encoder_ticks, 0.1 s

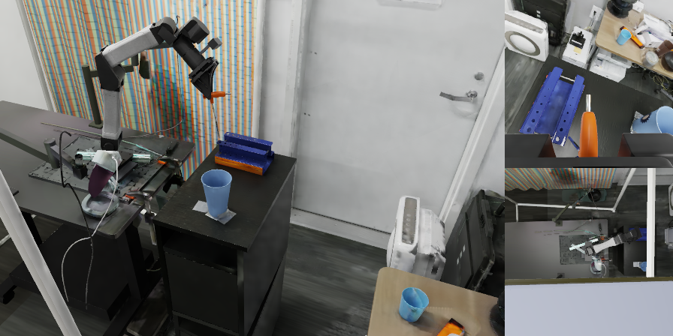R joints 23 101 127 -73 17 -7, 381 107 273, 71 -1 -70, 28 -92 29, 17. Camera 982 -1000 872, -30 76 -58, 93 38 2
2314,3197,3493,1216,2237,1973,17

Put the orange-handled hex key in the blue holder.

2323,3193,3487,1207,2236,1972,0
